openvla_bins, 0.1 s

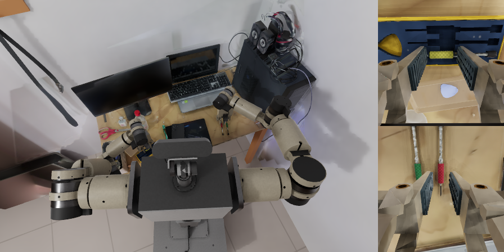R 210 -24 1371, 2 48 88, -100 5 -1, 19. L -251 137 1310, 1 48 88, -79 54 -29, 37. Camera 1236, -2 -49 -87

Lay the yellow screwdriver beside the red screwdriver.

128 128 128 128 128 128 67 128 128 128 127 128 128 0
